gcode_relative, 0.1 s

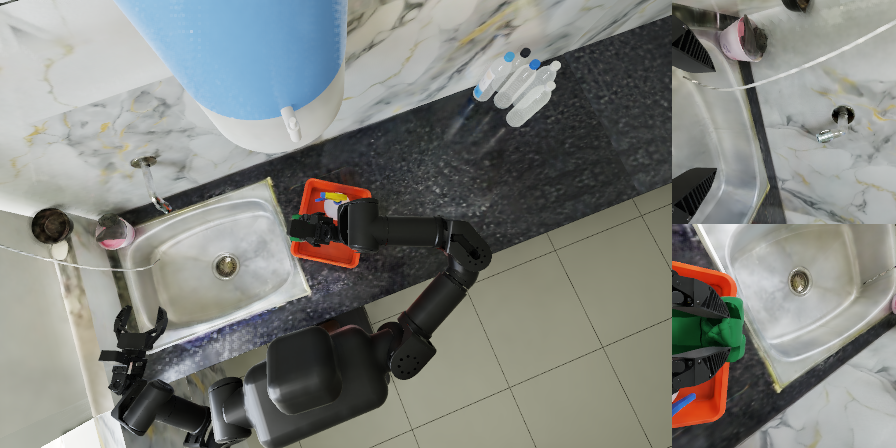R 413 -100 185, 38 41 -83, 87 -47 16, 32. L 365 435 169, 89 -38 -26, -39 -92 0, 94. Camera 209 -124 1290, 16 -7 -99, -36 -93 1

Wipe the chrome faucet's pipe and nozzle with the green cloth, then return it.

T1 G91 G1 X-0.3 Y-0.3 Z-1.0 A-0.1 B0.1 C0.1 S0.0
